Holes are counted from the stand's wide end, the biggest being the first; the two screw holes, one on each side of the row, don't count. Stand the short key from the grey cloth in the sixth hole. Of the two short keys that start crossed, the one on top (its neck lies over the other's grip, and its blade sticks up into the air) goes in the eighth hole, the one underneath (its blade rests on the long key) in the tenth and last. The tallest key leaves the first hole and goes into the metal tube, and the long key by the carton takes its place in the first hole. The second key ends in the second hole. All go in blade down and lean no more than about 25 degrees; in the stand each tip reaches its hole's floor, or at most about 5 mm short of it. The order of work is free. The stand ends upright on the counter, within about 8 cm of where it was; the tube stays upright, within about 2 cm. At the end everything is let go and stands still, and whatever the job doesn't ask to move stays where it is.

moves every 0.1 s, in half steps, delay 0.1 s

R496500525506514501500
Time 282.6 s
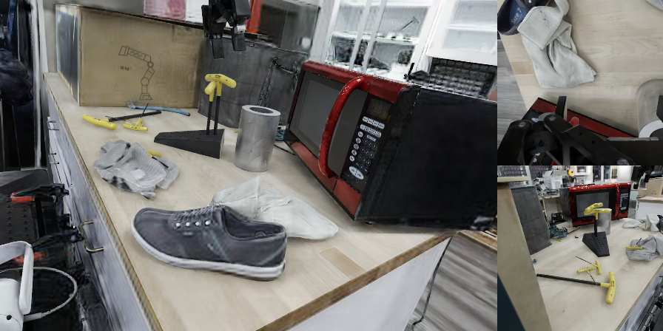C523 R492511402528595485456526586088e367428358

R493498550512528500500
R486496597525556502500
R484492634531578505500
R483490658534592509500
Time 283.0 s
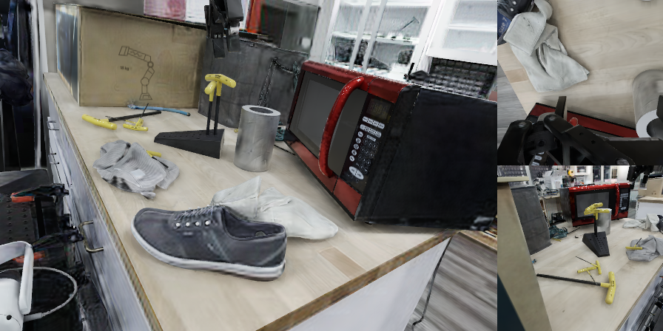C523 R490511409526596488471519594088e369428360

R485490668532600513500
R489492670531604516500
R491492669527606518500
R491492667523608521500
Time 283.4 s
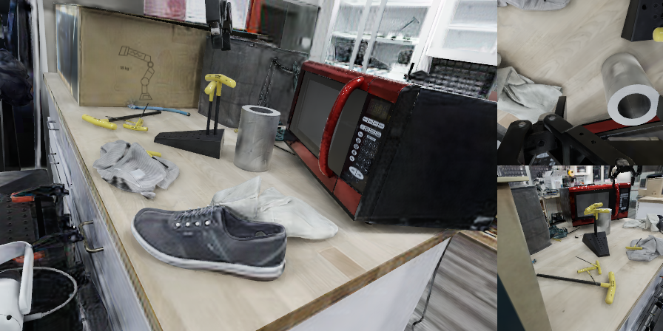C523 R485510433518598494519502598088e377428366

R491492669520610523500
R493492653515598522500
R496492636511586521500
R499492601507566517500
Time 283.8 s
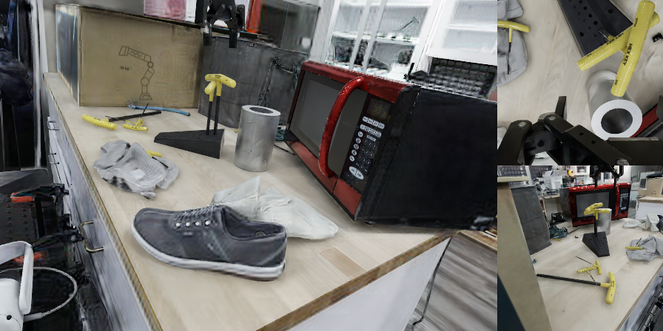C523 R482509456508600498566497575088e388430375

R501492575504550516500
R503492546504530512500
R502490526503518508500
R500490514501510506500
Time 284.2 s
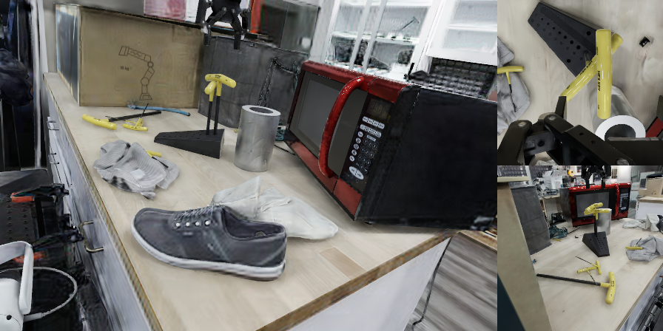C523 R482510466502600499581499558088e396433381

R498490510501506504500
R497490509501504504500
R495492509
R497494507
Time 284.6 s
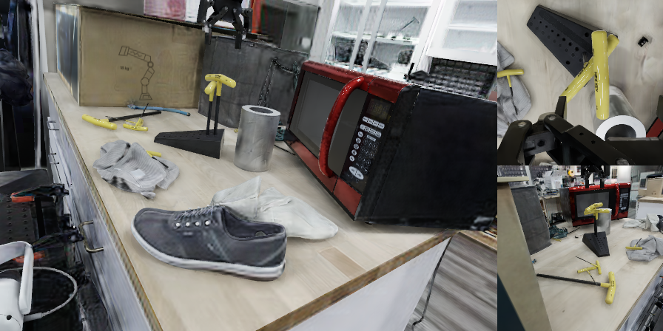C523 R482509466501600499583500556088e397434381

R499496506
hold
hold
hold
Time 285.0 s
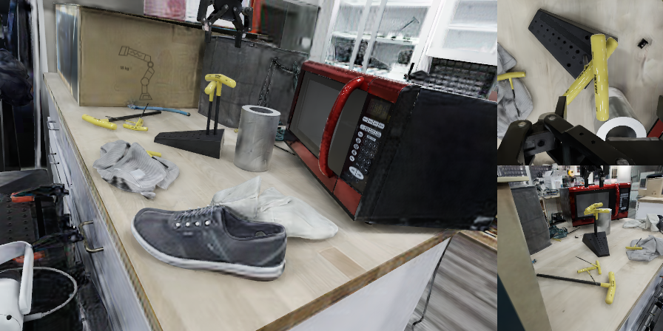C523 R482508467500600500583500555088e398434382

hold
hold
hold
R501530494500492500467
R504556489500484500467
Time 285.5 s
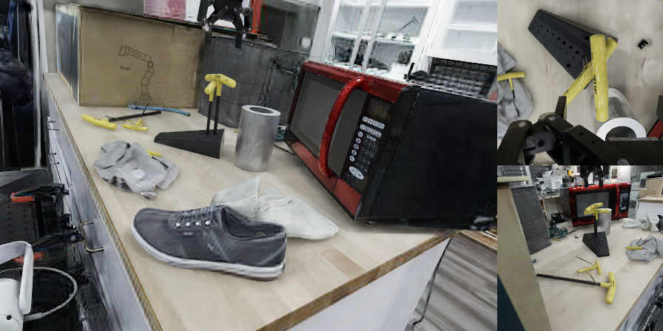C523 R482508467500600500583501555087e398434382

R508574485500480500469
R510566486502482498478
R510560486502486498469
R510550486503490495478
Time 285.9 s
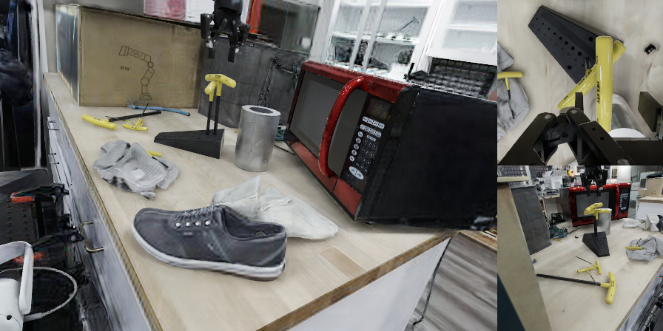C523 R482517467498600499580503560056e399435383

R508544487503492495482
R506540485503492495487
R506536485501494496500
R506532487501494496500
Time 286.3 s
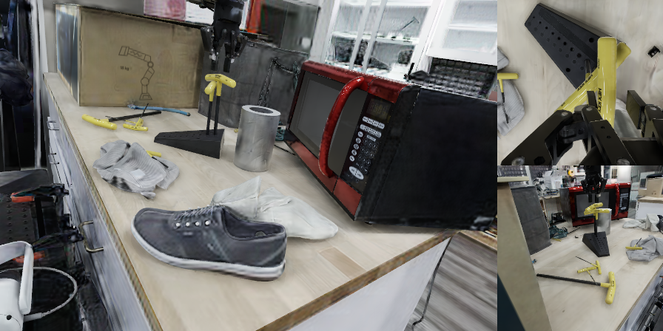C523 R482522467498600499579502561036e400435383

R508528487501494496500
R508528487501494496500
R508528487501494496500
R508524487501494496500
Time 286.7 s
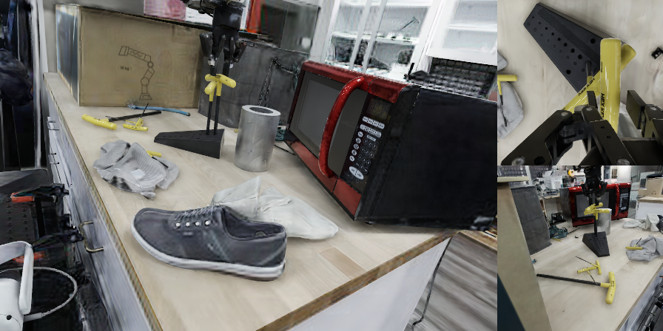C523 R482526467497600499579503561036e401435383

R510518488501494496489
R510512488501494494489
R510510488501494494491
R510508486501494494500
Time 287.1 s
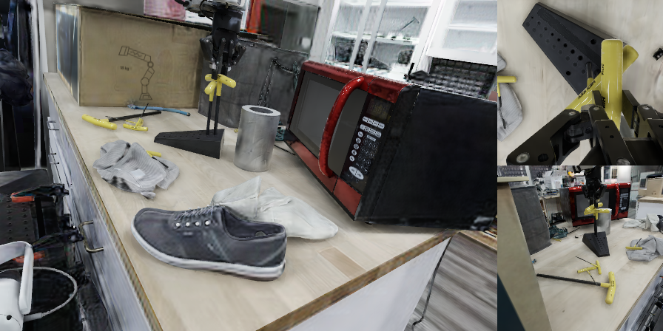C523 R482527467497600499579503561025e401436384

R508508487501494494500
R506506485501494496500
R502502488
R500496488
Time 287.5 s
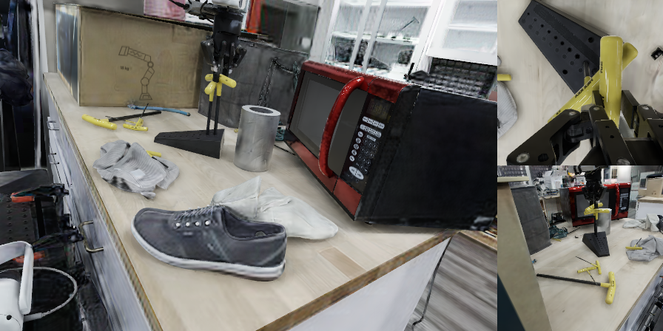C523 R483529467499600500578501563025e401436383

R497496490
R497496494
R498496498500500498475
R500498500500500500475
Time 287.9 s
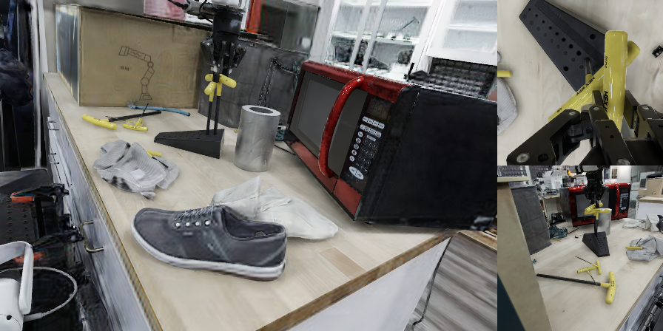C523 R483529465500600500577500564024e400435383

R500498502500500500478
R500498502500502500479
R500498502500502500479
R500498502500502500479
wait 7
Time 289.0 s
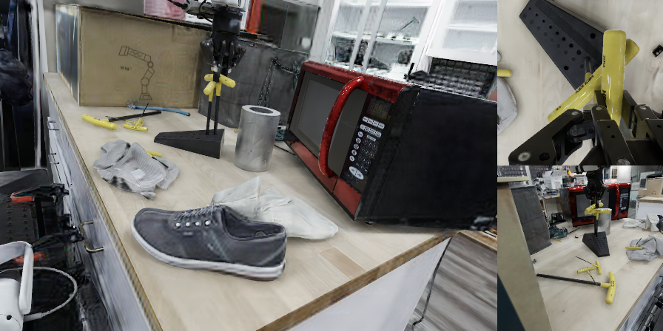C523 R483529465500600500577500564021e400435382

hold
R500484502
R500470502
R500442502
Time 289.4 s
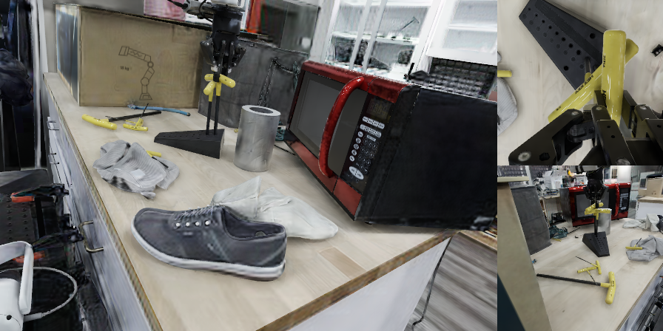C523 R483528465500600500577500563021e399435382

R498418502
R498392502500492502490
R496378503500486502490
R505364495504470501490
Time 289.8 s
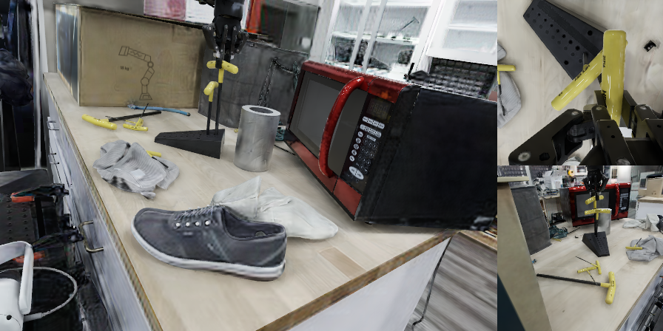C523 R484517465501600500577499563021e398434381

R512354486506456501490
R533352465508442501490
R552352444508436499490
R580386417508434497490
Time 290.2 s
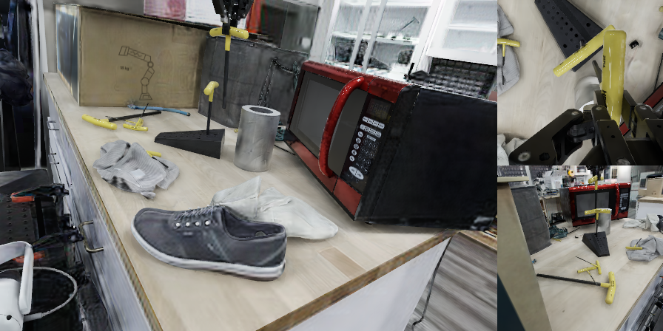C523 R486495462504600502563496577021e395433379

R598420400508436497490
R597470404506446499490
R588504416506456499490
R565518446504468501490
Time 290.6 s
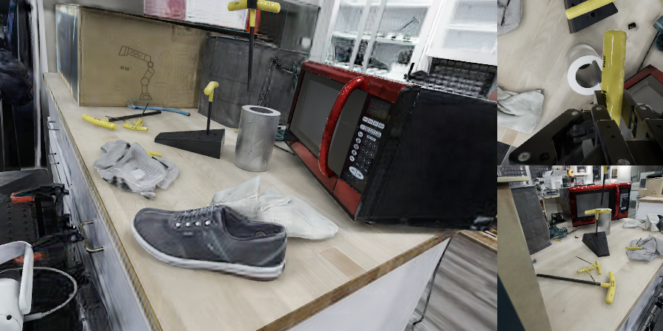C523 R500482445507600506540492591021e396432375

R548522472504474501490
R530518496504482501490
R518512509504488501490
R512508514506490501490
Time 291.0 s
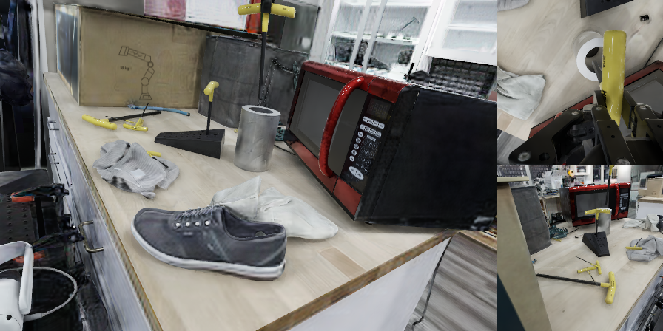C523 R506484438507600506531492595021e398432374

R510504515506492501490
R510504515506492501490
R510506513504494501490
R511506508504494501490
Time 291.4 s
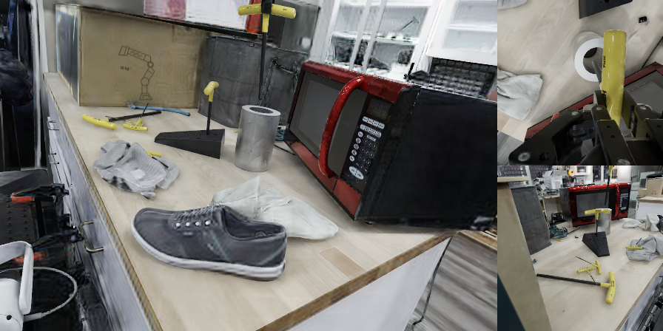C523 R506484439507600507530491595021e398433374

R511504506
R509502503
R506498501
hold
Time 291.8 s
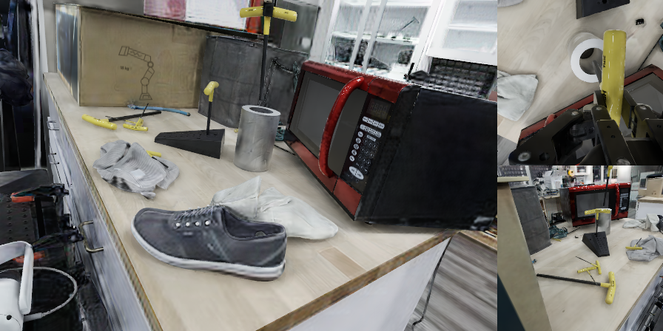C523 R508485439506599509527490596021e399433375

hold
hold
R496500501
R496502499
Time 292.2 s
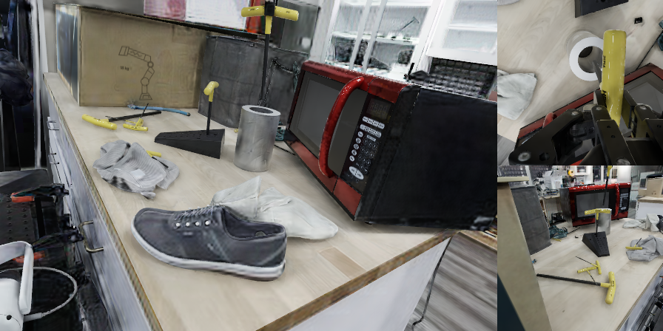C523 R508485440506599509527489596021e400433375

R496502499
R496502499
R496502499
R496502499
R496532501
R496562501
R498586502
R501602504
R500606502
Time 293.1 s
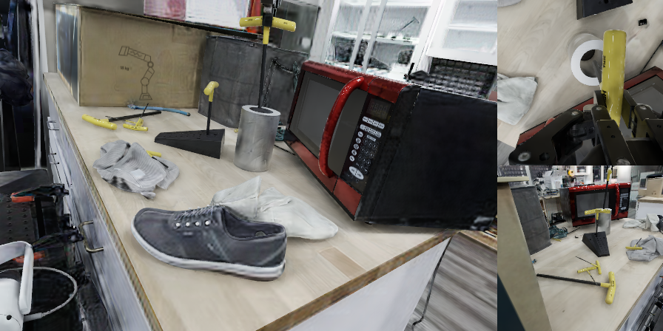C523 R508492440505600508528490596021e400433375

R498602502
R498600500
R496598501
R496592499
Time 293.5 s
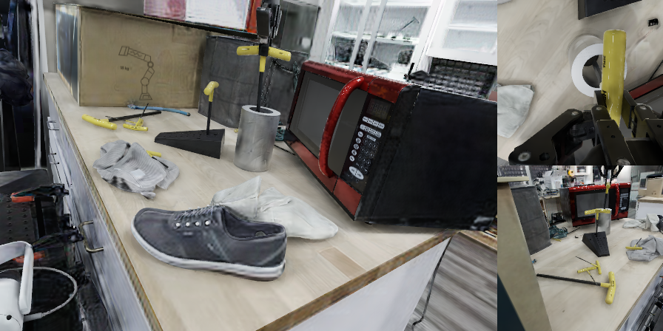C523 R509508440505600508528491596021e401434375

R496568499
R496558499
R498548498
R498544498
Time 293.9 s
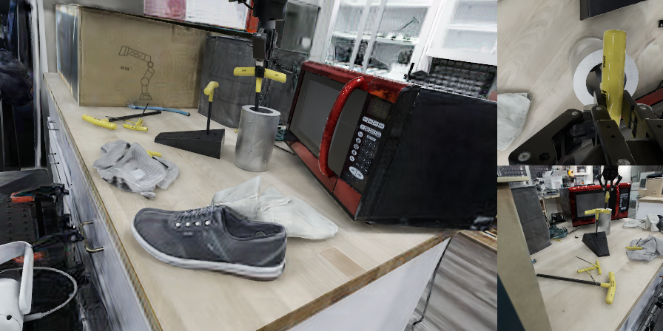C523 R509519441504600508528491595021e402434376

R498540498
R498534498
R500528498
R500524500
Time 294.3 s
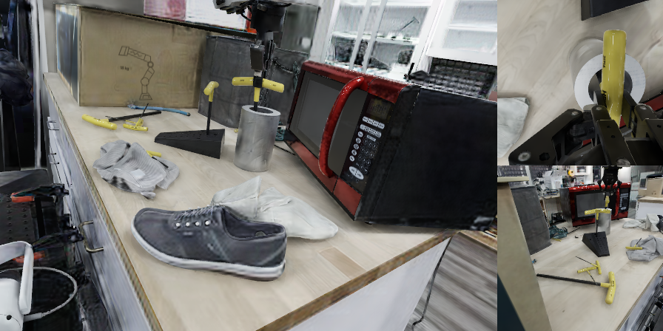C523 R509524441504600509528491595021e403435376

R500522500
R500524498
R498522498
R498518498
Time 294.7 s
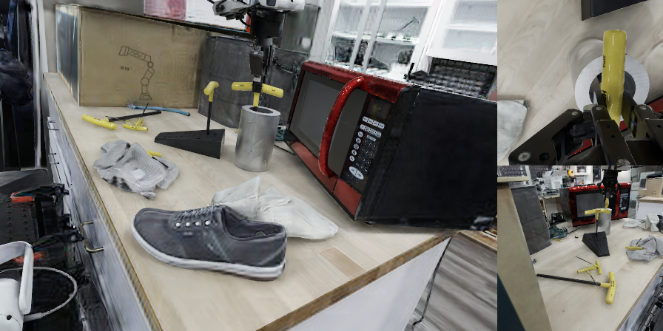C523 R509527441504600509528490595021e404435376

R498510498
R500506498
hold
hold
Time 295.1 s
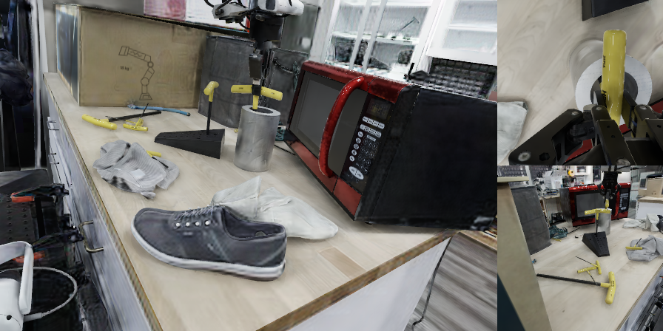C523 R509529441504600509528490595021e404435376

hold
R498502498
R496500499
R495498497
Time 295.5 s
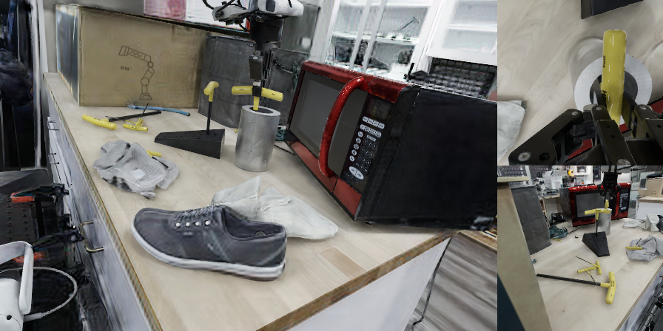C523 R509529441505599509528490596021e404435376

R495496497
R497496494
R497496494
R497496496
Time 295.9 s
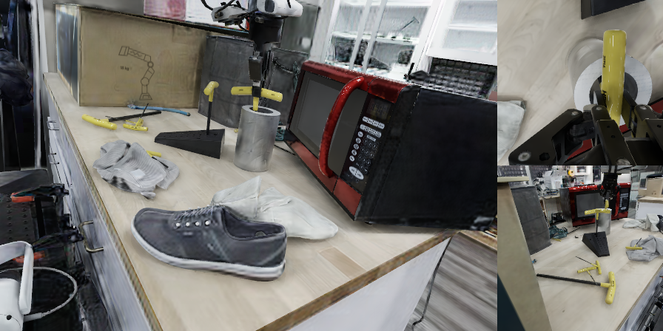C523 R509529441506599509528490596021e404435376

R498498498
hold
hold
hold
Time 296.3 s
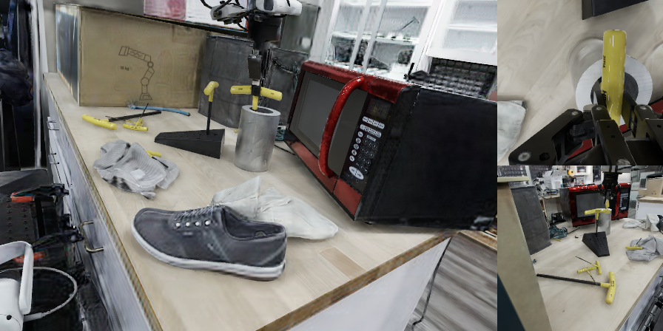C523 R509529440506599509527490596021e403435376

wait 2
R502500500500502500521
R502500502500502500521
R502500502500502500521
R500500500500502500514
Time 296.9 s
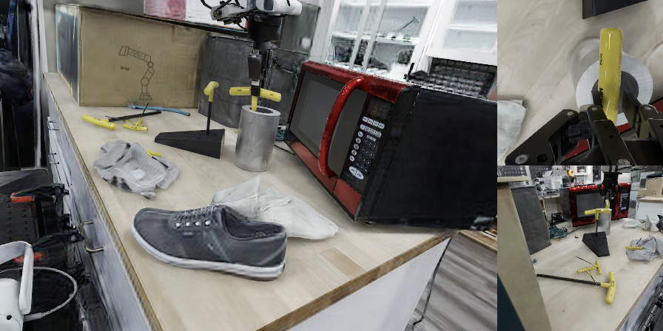C523 R509529440506599509527490596032e403435376

R500502500498502500506
hold
hold
hold
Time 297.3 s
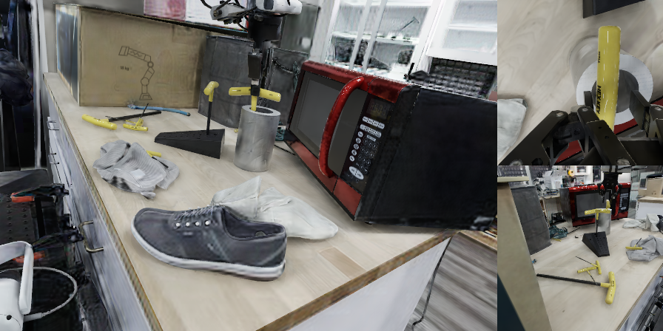C523 R509529440507599509527490596042e403435376

hold
hold
hold
hold
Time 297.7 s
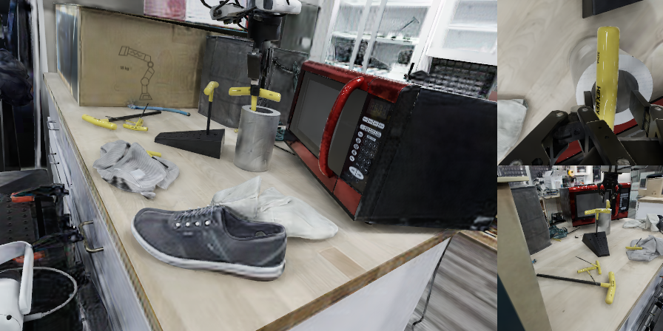C523 R509529440507599508528490595042e403435376

R498474498
R497448496
R454428487498482500500
R410416479496466501500
R361446475492444501495
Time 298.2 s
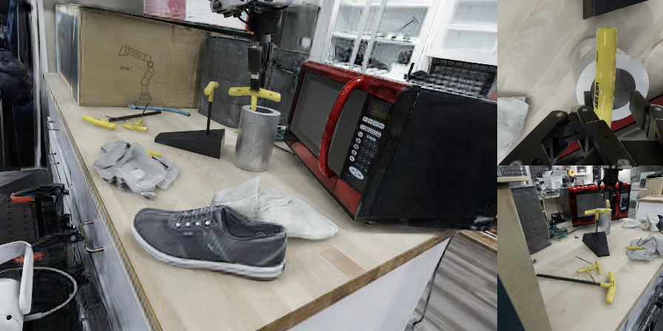C523 R507524440506600508525491596042e400434375

R326480470492432501495
R315534467492428503495
R317574465494428503500
R335608466496434503500
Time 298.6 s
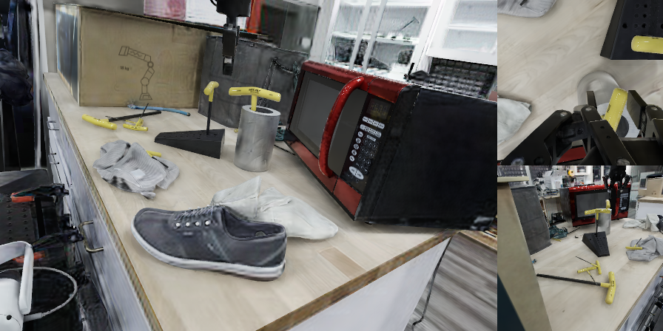C523 R486521437503600503495497600037e386429370

R356630471498438502500
R371642475500442500500
R381644478500444500500
R398626481502452500500
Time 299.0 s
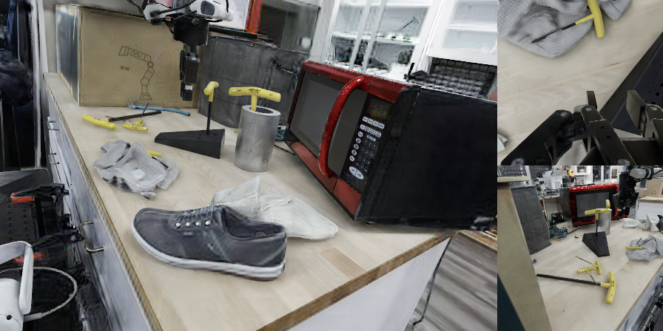C523 R465541433500600499465501594036e377428367

R413606485502458500500
R438572491504468499500
R457548496504476499500
R478524501506484499500
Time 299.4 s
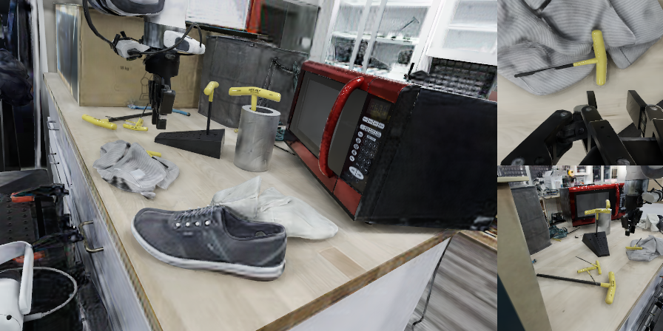C523 R452558431500600497448502586036e376428367

R492508503506490499500
R499500506506492499500
R501496508506494499500
R501496508506496499500
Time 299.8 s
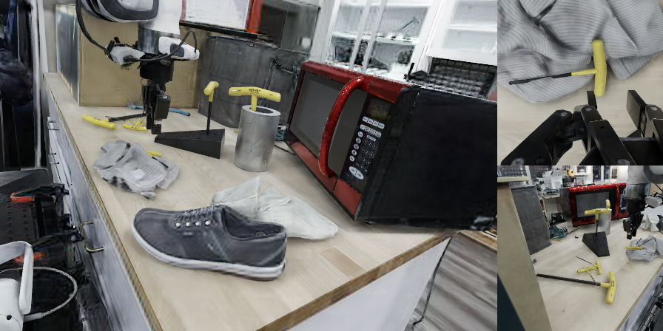C523 R450560430500600497445502583036e376428367

R501496508506496499500
R499496504
R498498502
hold
